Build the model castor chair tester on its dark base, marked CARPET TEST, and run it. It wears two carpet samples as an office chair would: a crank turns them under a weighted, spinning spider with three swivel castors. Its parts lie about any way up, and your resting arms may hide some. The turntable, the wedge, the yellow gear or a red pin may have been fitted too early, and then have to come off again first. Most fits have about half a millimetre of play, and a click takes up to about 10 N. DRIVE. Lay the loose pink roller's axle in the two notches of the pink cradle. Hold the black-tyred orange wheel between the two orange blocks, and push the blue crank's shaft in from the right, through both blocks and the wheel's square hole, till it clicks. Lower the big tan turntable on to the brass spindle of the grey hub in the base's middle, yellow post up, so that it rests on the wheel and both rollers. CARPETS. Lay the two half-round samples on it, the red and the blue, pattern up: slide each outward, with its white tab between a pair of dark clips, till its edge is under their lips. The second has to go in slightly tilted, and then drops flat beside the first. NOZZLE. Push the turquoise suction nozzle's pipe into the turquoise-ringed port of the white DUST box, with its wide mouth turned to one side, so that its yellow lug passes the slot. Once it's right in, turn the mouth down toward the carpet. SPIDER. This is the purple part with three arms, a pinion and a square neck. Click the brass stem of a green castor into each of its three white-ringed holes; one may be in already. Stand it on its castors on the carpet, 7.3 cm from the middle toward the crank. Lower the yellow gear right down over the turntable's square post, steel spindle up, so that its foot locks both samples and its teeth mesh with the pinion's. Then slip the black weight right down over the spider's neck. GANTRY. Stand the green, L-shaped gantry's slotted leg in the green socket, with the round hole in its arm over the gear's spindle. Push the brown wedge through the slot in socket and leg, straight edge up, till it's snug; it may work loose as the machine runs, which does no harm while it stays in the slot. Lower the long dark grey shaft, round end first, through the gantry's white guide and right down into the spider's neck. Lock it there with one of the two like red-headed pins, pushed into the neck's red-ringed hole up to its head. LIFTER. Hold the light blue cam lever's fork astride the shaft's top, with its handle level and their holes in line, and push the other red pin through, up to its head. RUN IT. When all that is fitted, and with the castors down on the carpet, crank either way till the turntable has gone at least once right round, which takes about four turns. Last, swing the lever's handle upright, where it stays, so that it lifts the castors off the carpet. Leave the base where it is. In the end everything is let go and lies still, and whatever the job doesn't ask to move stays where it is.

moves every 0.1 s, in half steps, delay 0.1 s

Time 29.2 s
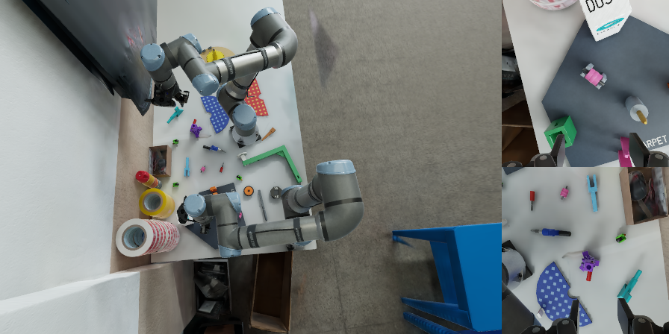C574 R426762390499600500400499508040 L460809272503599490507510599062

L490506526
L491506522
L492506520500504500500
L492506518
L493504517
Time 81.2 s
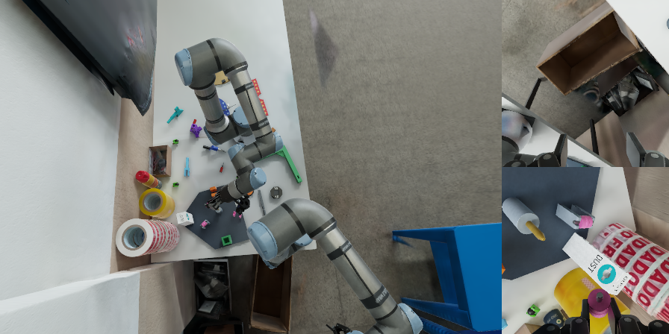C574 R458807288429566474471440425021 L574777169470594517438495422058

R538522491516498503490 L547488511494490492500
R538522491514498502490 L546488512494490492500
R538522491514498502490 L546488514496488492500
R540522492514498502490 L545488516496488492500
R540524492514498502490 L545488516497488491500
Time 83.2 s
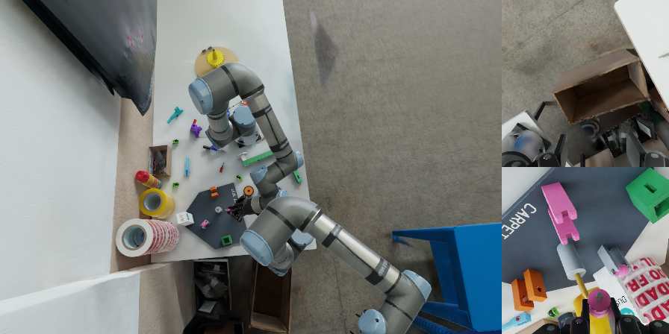C574 R480820283427568492477465409021 L601769180485599505458498409058

R530524493512498502490 L540486527497490491500
R529524494512498502490 L540486527499490491500
R529524494512498502490 L540486527499488491500
R529524494512498502490 L538488527499488491500
R523518495508498500490 L529490520499490491500
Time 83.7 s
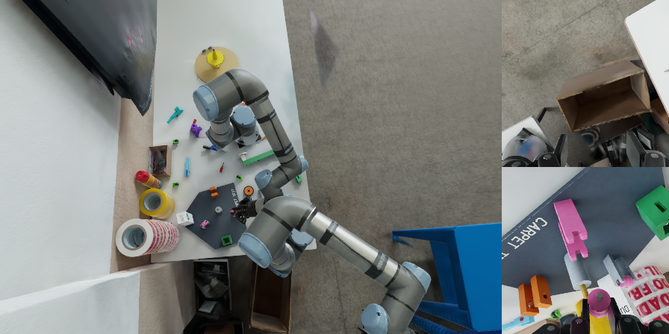C574 R485824283427568496478470407021 L607767184489599503463498407058

R516518497506498500490 L528490519499492491500
R509516497 L525490520498492493500
R507516498 L525490520498492493500
R504516499 L523490522500492494500
R504516499 L521492519500492494500
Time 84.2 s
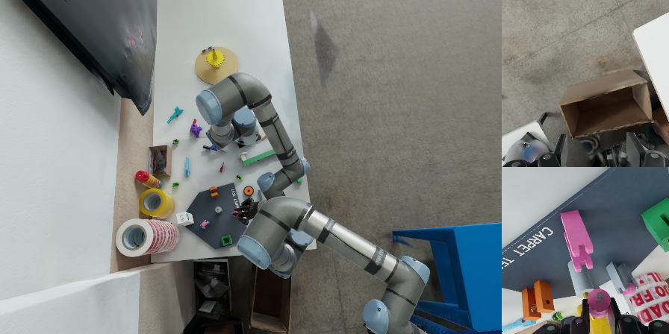C574 R487827282427568497478473406021 L612766187493600502467499406058

R502516501 L519492519500494494500
R502514501 L518492516499494496500
R502514501 L516494516499494496500
R502512501 L515494513499494496500
R500510500 L513494512499496496500
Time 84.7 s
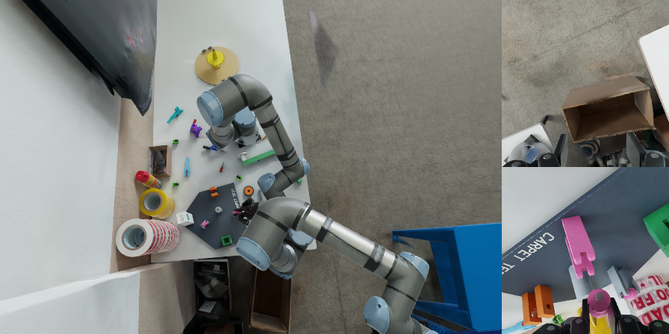C574 R487829282427568497478473406021 L615764190496600501470500405058

R500510500 L513494512
R500510500 L512496510499496496500
R499508502 L510496509
R499508502 L508496509
R499508502 L508496507
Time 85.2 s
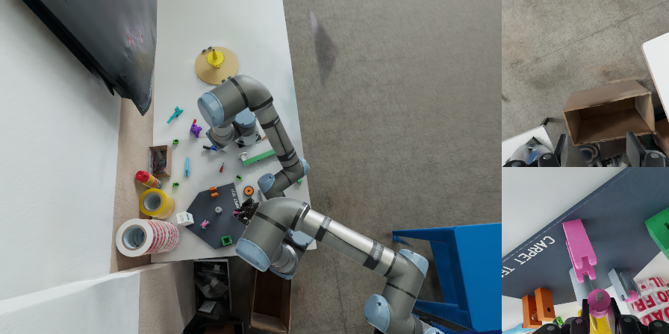C574 R487830282427568497478473406021 L616764191497600501472500404058

R500506500 L506498506499496497500
R502506501 L506498506
R502506501 L506498506
R502506501 L506498506
R500506500 L506498506
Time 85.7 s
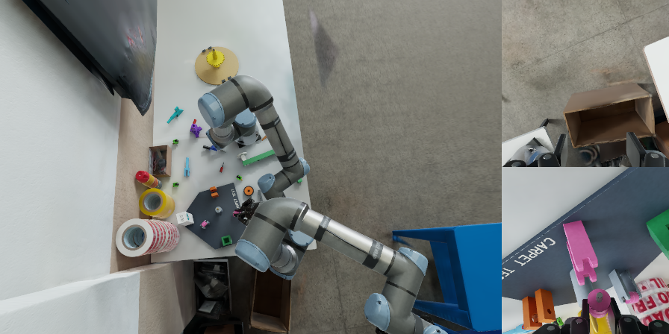C574 R487830282427568497479473406021 L618763192498600501473500404058

R499506502 L505498506501498498500
R499506502 L505496506
R499506502 L505496506
R499506502 L506496506499498497500
R500506500 L507496504
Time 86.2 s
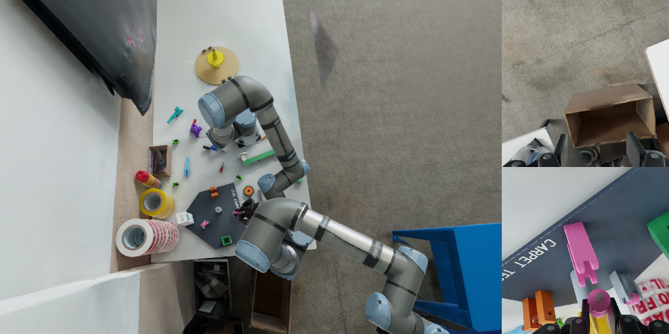C574 R487831282427568497479473406021 L619763193499600501474501403058

R500506500 L505496504
R500504500 L504498501
hold
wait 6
R500502500
R500504500
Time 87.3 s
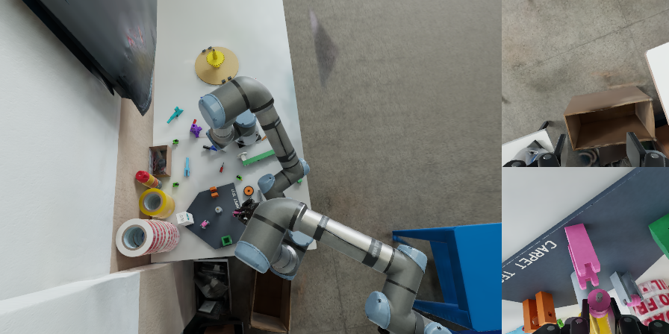C574 R487832282427568497479473406021 L619763194500600500475500403058

R502506501
R502506501
R502508501
R500508500
R500508500
R500508500
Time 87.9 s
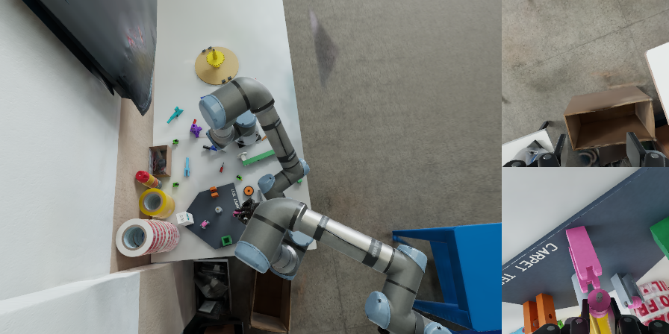C574 R487833282427568497479473406021 L619763194500600500475500403058

R500508500
R500508500
R500508500
R500508500
R500508500
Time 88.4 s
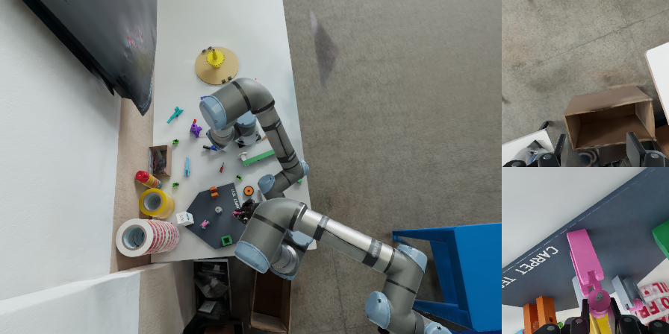C574 R488834282427568497479473406021 L619763194500600500475500403058

R500508500
R500506500
R500506500
R500506500
R500508500
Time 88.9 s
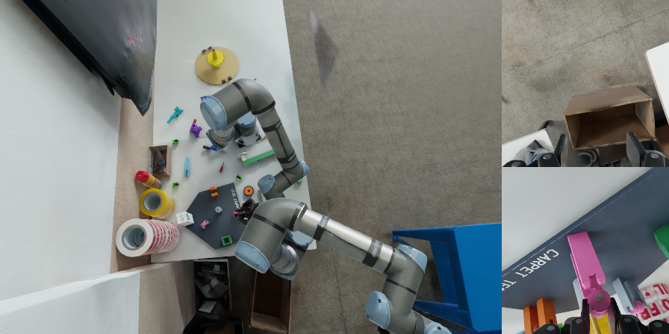C574 R488835282427568497479473406021 L619763194499600500475500403058

R500506500
R500506500
R500506500
R500506500
R500506500
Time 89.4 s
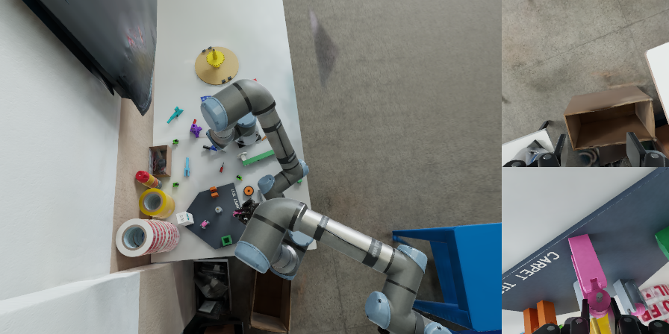C574 R488836282427568497479473406021 L619763194499600500475500403058

R500508500
R500508500
R500508500
R500508500
R500508500
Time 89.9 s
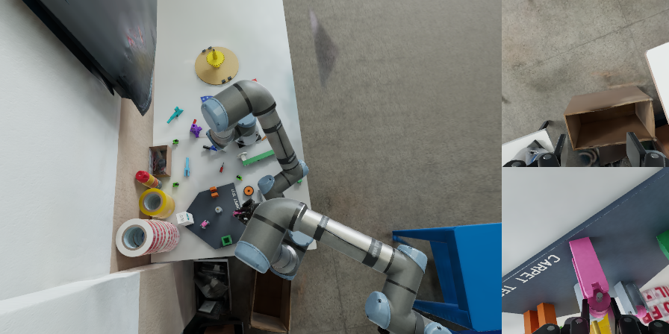C574 R488837282427568497479473406021 L619763194499600500475500403058

R500508500
R500508500
R500508500
R500506500
R500506500
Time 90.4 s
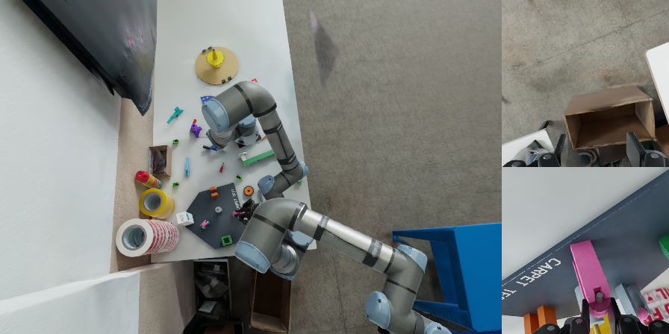C574 R488839282427568497479473406021 L619763194499600500475500403058

R500506500
R500504500
hold
hold
hold
